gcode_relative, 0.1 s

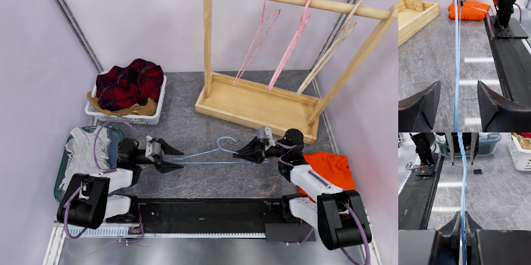R 182 -105 183, 0 100 0, 100 0 -1, 4. L 177 106 146, 1 -100 0, -100 -1 -1, 48. Camera -162 1 967, 49 4 -87, 1 -100 -4

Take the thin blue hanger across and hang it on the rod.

T1 G91 G1 X0.0 Y0.0 Z0.0 A0.0 B0.0 C0.0 S0.0
T2 G91 G1 X0.0 Y0.0 Z0.0 A0.0 B0.0 C0.0 S5.0
